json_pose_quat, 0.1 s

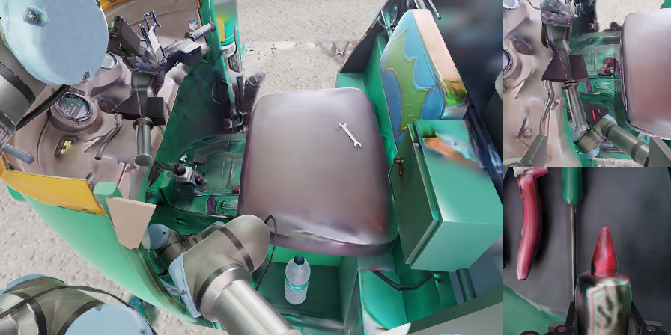R 534 371 -366, 36 -6 -93, -50 83 -25, 43. L 372 300 537, 50 1 -87, 0 -100 -1, 87. Camera -122 1 840, 67 10 -74, 9 -99 -5
{"right": {"position": [0.534, 0.371, -0.366], "rotation": [0.170, -0.278, 0.942, -0.080], "gripper": 0.043}, "left": {"position": [0.372, 0.300, 0.537], "rotation": [0.006, -0.966, 0.002, -0.259], "gripper": 0.087}}

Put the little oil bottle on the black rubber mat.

{"right": {"rotation": [0.168, -0.277, 0.943, -0.083], "gripper": 0.002}}
